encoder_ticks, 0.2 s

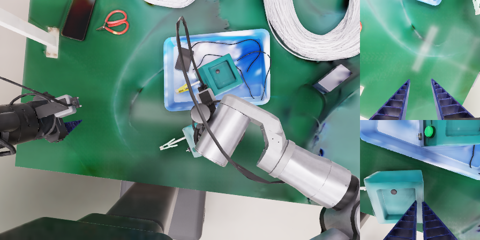R joints -58 -70 64 -123 -74 82 -53, 271 -232 108, -1 0 -100, 50 -86 0, 11. L joints -35 81 -38 -140 72 66 86, 273 170 167, 17 -33 -93, -90 -44 -1, 41. Camera 310 -166 868, -3 7 -100, 10 -99 -7
1385,1248,2771,648,1207,2979,1448,11,1652,2966,1619,458,2866,2803,3030,41

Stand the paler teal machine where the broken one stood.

1431,1152,2748,688,1168,2918,1391,0,1652,2966,1619,458,2866,2803,3030,42
